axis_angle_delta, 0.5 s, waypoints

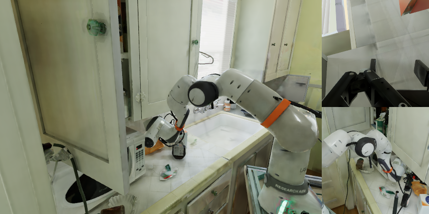R 647 -493 173, 13 -99 -5, 26 8 -96, 58. Camera 251 682 684, 30 -91 -30, -95 -31 0

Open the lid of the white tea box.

position: -3.1 -1.1 -1.0; rotation: 0.28 0.01 -0.96 13.0
